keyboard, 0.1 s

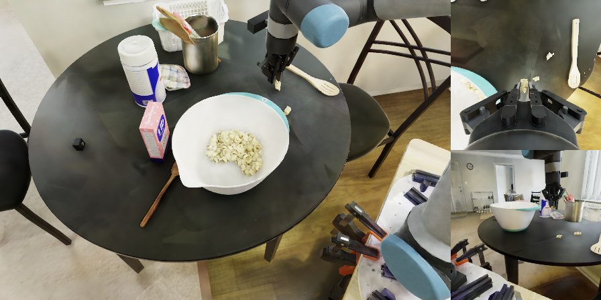R 139 559 654, 2 100 8, 80 -6 60, 16. Camera 732, 0 82 58, 100 0 0

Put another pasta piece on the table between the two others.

> d18 f18 w14 k1
